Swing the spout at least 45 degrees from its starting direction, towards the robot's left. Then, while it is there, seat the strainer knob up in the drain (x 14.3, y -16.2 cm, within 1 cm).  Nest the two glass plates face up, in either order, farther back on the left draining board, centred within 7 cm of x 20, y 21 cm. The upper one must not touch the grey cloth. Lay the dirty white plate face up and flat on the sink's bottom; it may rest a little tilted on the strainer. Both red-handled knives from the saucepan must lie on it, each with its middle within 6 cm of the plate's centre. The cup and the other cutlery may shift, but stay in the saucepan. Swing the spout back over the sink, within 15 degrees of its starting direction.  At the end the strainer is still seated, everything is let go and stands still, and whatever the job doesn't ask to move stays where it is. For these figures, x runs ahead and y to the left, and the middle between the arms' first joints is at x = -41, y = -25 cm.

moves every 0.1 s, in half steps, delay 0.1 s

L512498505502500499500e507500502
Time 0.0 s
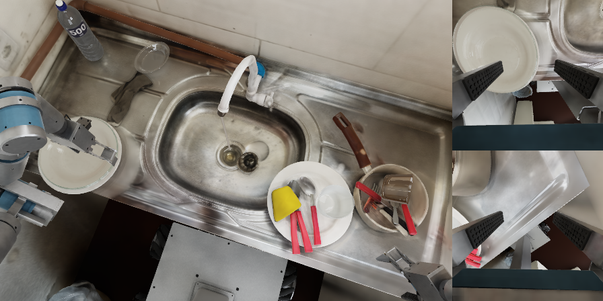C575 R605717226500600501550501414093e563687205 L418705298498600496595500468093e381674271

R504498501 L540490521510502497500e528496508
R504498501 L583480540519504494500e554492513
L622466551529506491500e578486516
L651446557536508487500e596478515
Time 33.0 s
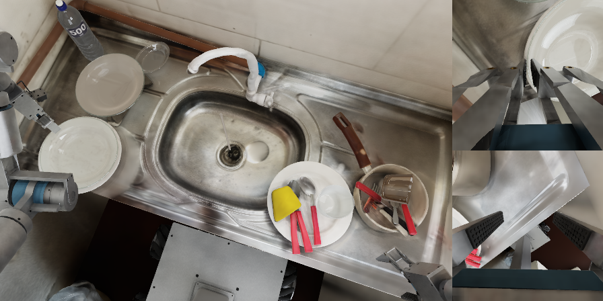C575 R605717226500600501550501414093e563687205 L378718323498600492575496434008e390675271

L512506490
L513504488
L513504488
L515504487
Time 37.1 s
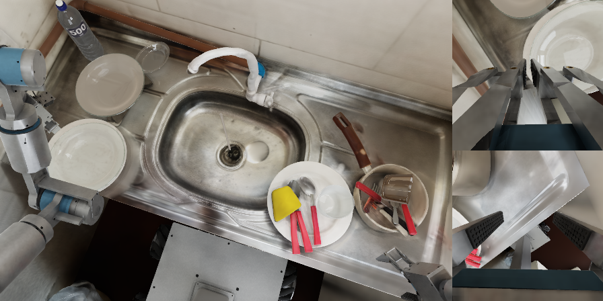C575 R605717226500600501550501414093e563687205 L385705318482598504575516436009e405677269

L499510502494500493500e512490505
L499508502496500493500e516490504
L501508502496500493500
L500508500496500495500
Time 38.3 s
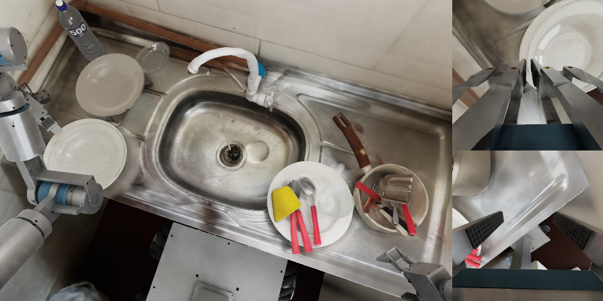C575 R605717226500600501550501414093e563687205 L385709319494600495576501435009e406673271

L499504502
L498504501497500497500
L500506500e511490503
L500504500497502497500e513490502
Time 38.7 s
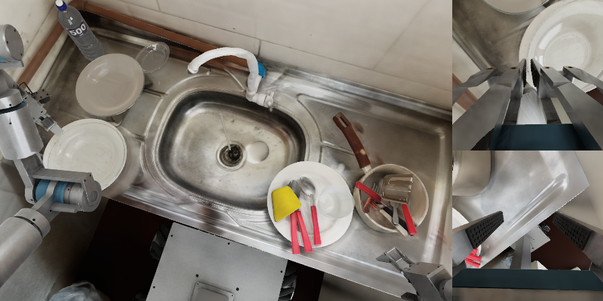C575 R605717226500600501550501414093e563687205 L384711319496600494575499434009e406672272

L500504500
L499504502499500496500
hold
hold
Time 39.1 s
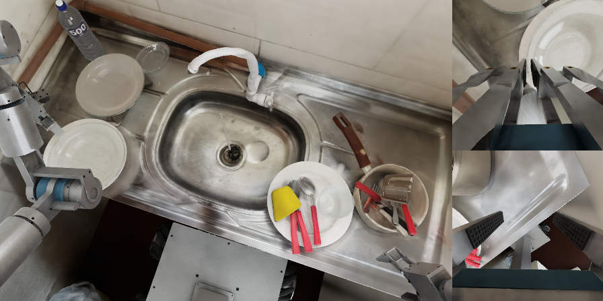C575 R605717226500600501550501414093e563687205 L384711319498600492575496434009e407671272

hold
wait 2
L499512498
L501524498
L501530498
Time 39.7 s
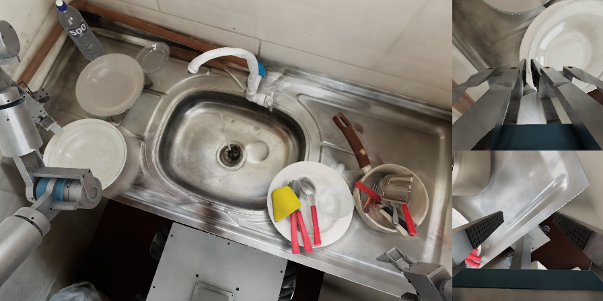C575 R605717226500600501550501414093e563687205 L384713319499600492575496434009e407671272

L499530498
L499526498
L499522498
L503516495
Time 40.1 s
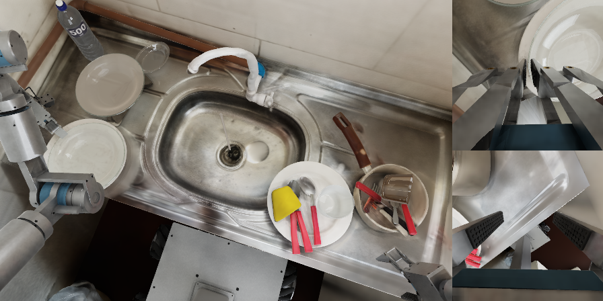C575 R605717226500600501550501414093e563687205 L384718319499600492575496434009e407674270

L508512491e519504492
L512510490e525504493
L515506487
L515502487
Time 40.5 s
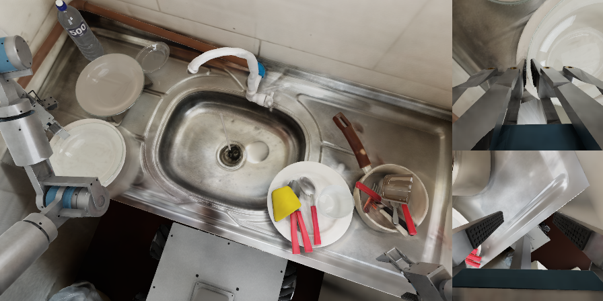C575 R605717226500600501550501414093e563687205 L385720319498600494575498434008e410676268

L516504485
L522490477e517500495
L510466491
L504448499507498510500
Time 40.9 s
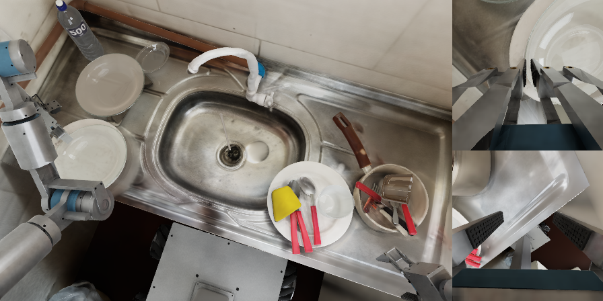C575 R605717226500600501550501414093e563687205 L387720316498600493575497434009e412677267

L504442501517496522500
L507446502520496525500
L504450501521496527500
L504450501523496529500
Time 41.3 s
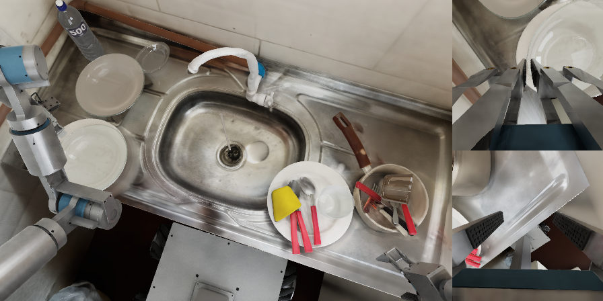C575 R605717226500600501550501414093e563687205 L388706316483598505575516436009e417677266

L504448501523496529500
L504458501518498524500
L502466501515498521500
L502482499509498510500
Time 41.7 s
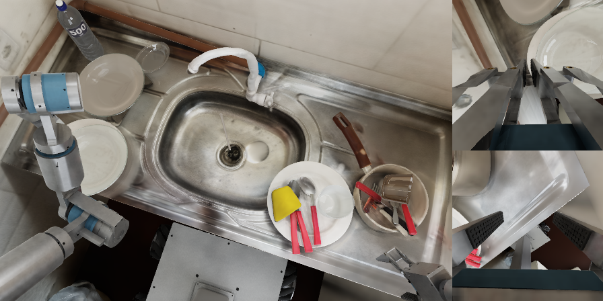C575 R605717226500600501550501414093e563687205 L389696317464591519571541442008e420680262

L500498500
L498502501
L498502501
L500500500
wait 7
L499502498501500502500e499504496
L500508494500500508500e501514489
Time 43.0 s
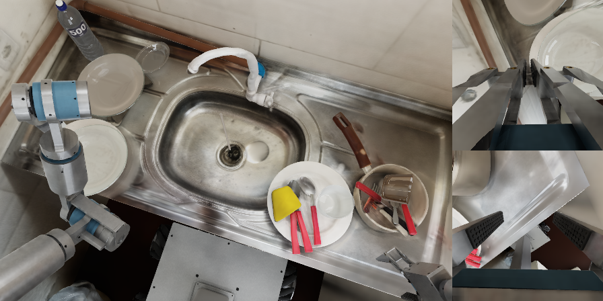C575 R605717226500600501550501414093e563687205 L389695317461590522570544444008e421681261

L502514487499498517500e502524479
L506516479501498525500e502534466
L511518474505500530500e505544453
L520522469506502534500e505550442
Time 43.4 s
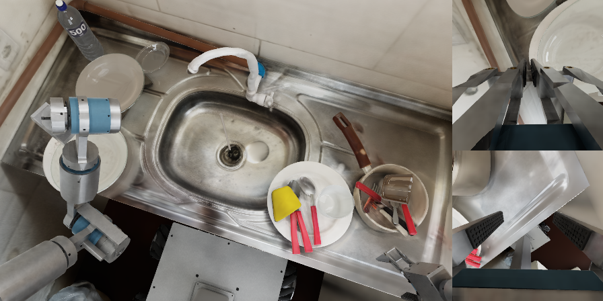C575 R605717226500600501550501414093e563687205 L390698313449583522564554445008e421687255

L531522464508504533500e505552434
L542518458514508531500e505552425
L553516453517512530500e504550417
L563516446518516526500e505546411
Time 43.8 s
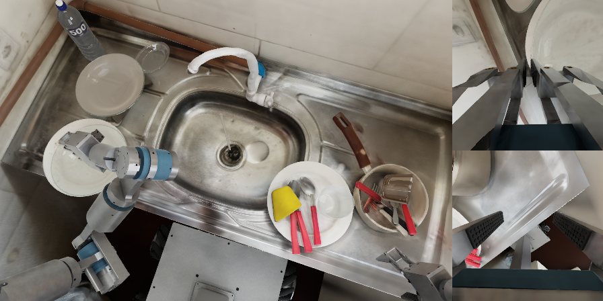C575 R605717226500600501550501414093e563687205 L398701305431566531546573449008e423697241

L572512441520518519500e506540408
L575506438523518514500e506532408
L574502434521518508500e505526413
L570500433518518503500e504520417
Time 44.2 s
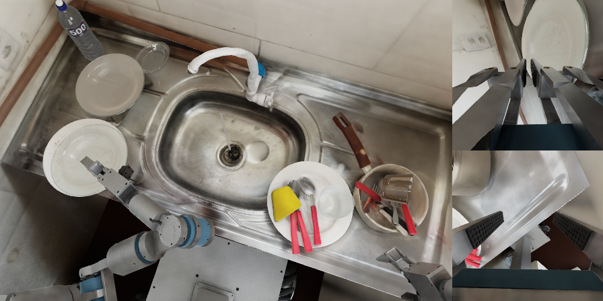C575 R605717226500600501550501414093e563687205 L413702293429549550530586458008e424705222

L561496438516518499500e503514426
L551494447514514498500e501510439
L536496460510510497500e501504456
L520498475506506498500e500502473
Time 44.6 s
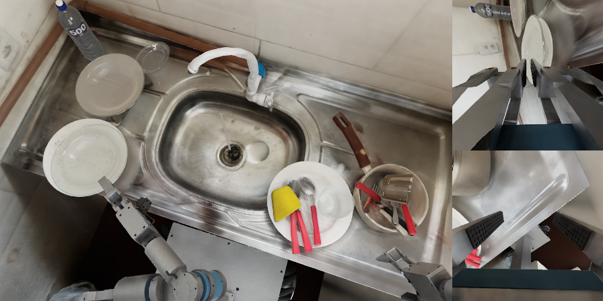C575 R605717226500600501550501414093e563687205 L425701281435543563526590466008e425708209

L508498491e501500489
L503500497
hold
hold
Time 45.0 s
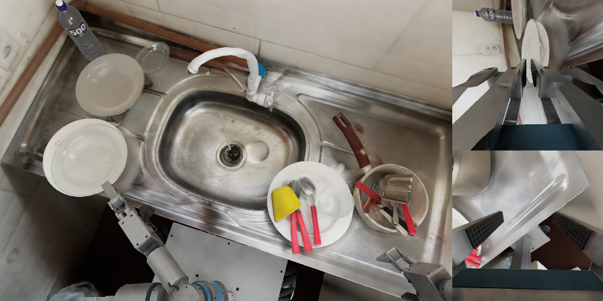C575 R605717226500600501550501414093e563687205 L427701279436542565526591467008e425708206

hold
L501512502500500500510
L500522506500498500510
L500526506498498501507
L500528506e494502479
L499516502e498502480
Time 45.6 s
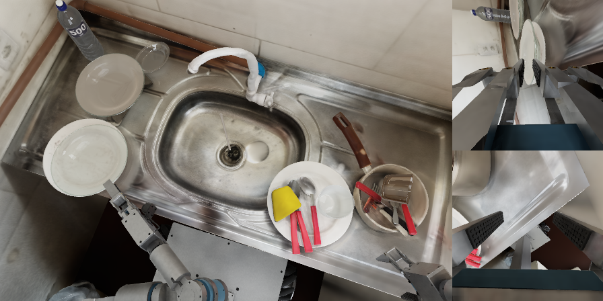C575 R605717226500600501550501414093e563687205 L427705280436542564526591467017e424708205

L495514504499500502507
L493520511499500502507
L493524512500500500505
L489518512
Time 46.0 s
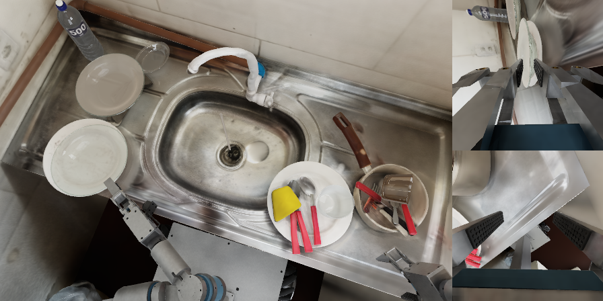C575 R605717226500600501550501414093e563687205 L426709282435542564526591467022e422709202

L485512513
L486510515
L486510515
L492506509500500500478e490502516
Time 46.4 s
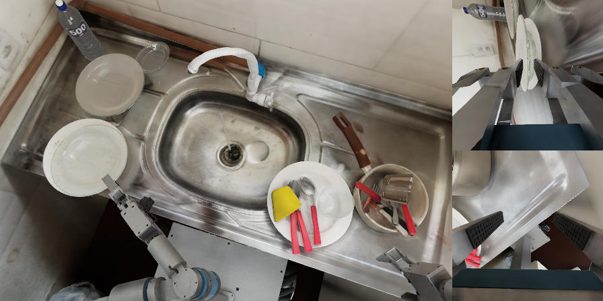C575 R605717226500600501550501414093e563687205 L423712285435541564525591467022e419710203

L498502501500500500478e496500514
L500498500500500500490
L500498500500500500495
L500500500501500502495
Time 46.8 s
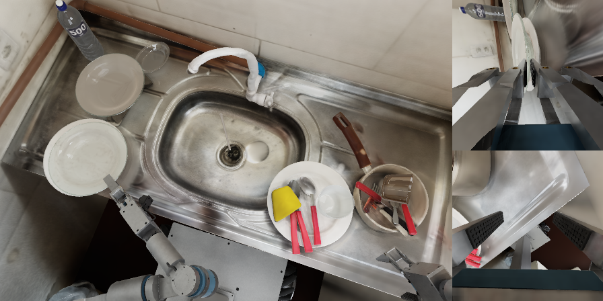C575 R605717226500600501550501414093e563687205 L422713285435542564525591466006e417710204

L500500500501500502495
L500480500
L501460502
L506448521506500498495
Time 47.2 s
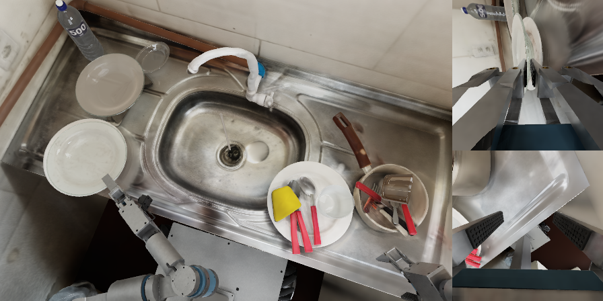C575 R605717226500600501550501414093e563687205 L422712285435541564524591466006e418710205

L513442538510498499495
L514450540511498501495
L510462534511500501495
L505480517
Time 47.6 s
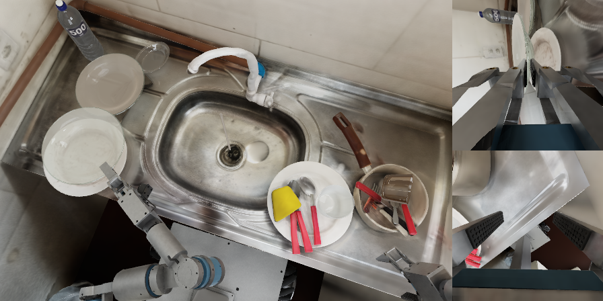C575 R605717226500600501550501414093e563687205 L424700292435538566526593472006e423708212

L501494504
hold
hold
L504502507e502498506
L511504524500502500495e499496519
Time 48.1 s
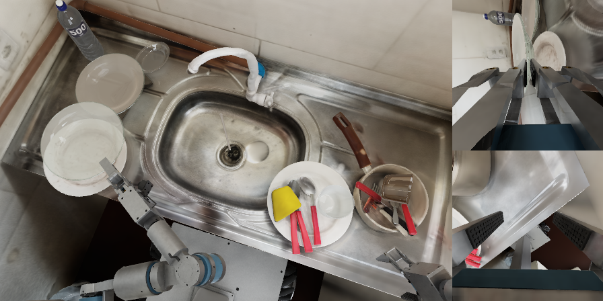C575 R605717226500600501550501414093e563687205 L425698294435536566525593474006e424707214

L520508544499506498495e496494535
L525512561499508498495e492490550
L527516575499508498495e490486566
L526518586499506496495e489480574
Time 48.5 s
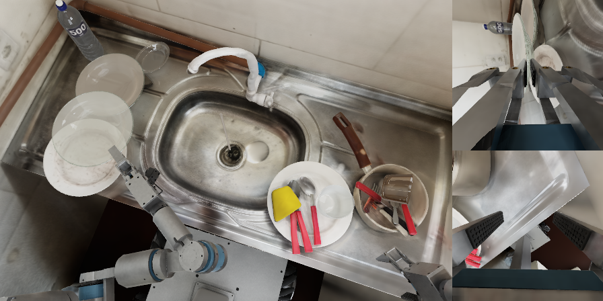C575 R605717226500600501550501414093e563687205 L430701304438538569525593472006e423706223

L521518592497504497495e489472581
L511516593494502495495e487466583
L502514591496500493495e485462582
L494512585496496493495e486458577
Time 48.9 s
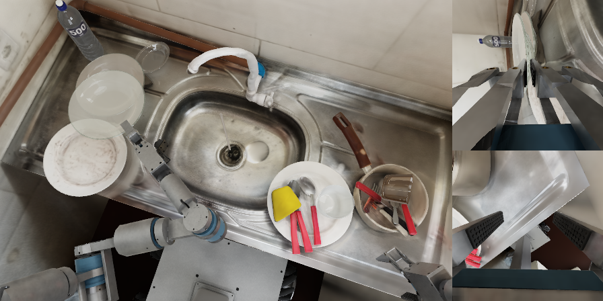C575 R605717226500600501550501414093e563687205 L433706324441542569528591469006e421700239

L489508574493494492495e488456571
L486504563493492492495e489458562
L484502551496492493495e490462549
L486500538496494493495e490472536
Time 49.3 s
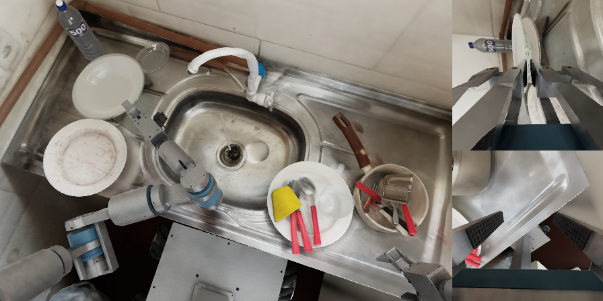C575 R605717226500600501550501414093e563687205 L432708337441548565535588466006e418692253

L492500521e494484521
L496500507e498494507
hold
hold
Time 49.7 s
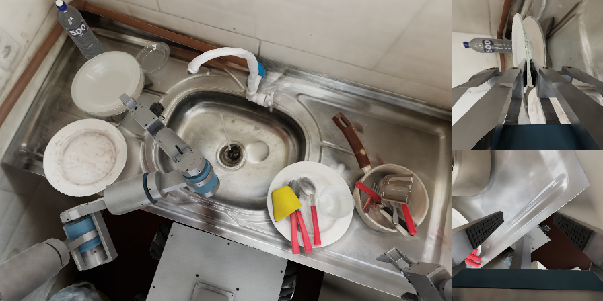C575 R605717226500600501550501414093e563687205 L429708342441551562538586466006e417688258

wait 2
L497508505
L494516508
L496518507502500499495
L497518505
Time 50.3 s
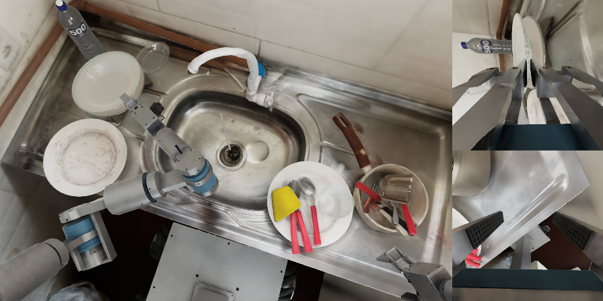C575 R605717226500600501550501414093e563687205 L429710343441551563538586466006e416689257

L499514502
L498512501
L500506500500500500514
L500502500500500500510
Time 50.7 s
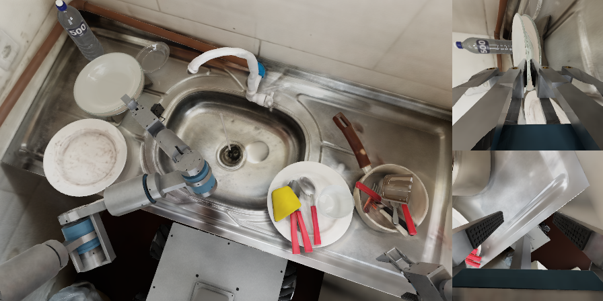C575 R605717226500600501550501414093e563687205 L429713344441551563538586466007e415690257

L500500500500500500507
hold
hold
hold
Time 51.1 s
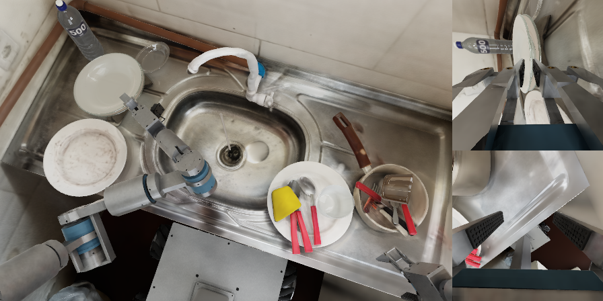C575 R605717226500600501550501414093e563687205 L429713344441551563538586467015e415690257

L508500491
L516498483
L511498488
L511498488
L518496482
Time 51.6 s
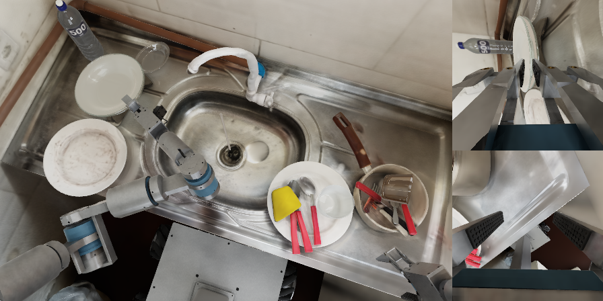C575 R605717226500600501550501414093e563687205 L431712342441551563538586467015e417690256

L511498488
L511498488
L516496483
L513496488
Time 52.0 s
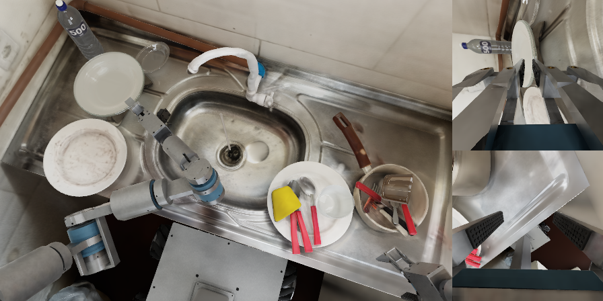C575 R605717226500600501550501414093e563687205 L434711339441550563538586467015e419689255

L508472491
L507446489
L494432487495500497506
L480426483489500497506
